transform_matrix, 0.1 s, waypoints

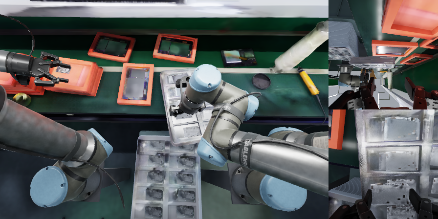R 285 -77 84, 1 7 -100, 17 -98 -7, 73. L 416 409 198, 8 -87 -49, 100 8 1, 63. Camera 64 5 751, 34 1 -94, 1 -100 0
right matrix: 0.985 0.170 0.014 0.285 0.168 -0.983 0.075 -0.077 0.027 -0.071 -0.997 0.084; gripper: 0.073
left matrix: -0.033 0.997 0.076 0.416 0.493 0.082 -0.866 0.409 -0.869 0.008 -0.494 0.198; gripper: 0.063

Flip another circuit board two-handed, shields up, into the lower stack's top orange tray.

right matrix: 0.995 0.103 0.010 0.323 0.094 -0.945 0.312 0.048 0.041 -0.309 -0.950 0.115; gripper: 0.063
left matrix: -0.036 0.996 0.076 0.416 0.493 0.084 -0.866 0.409 -0.869 0.007 -0.494 0.198; gripper: 0.062
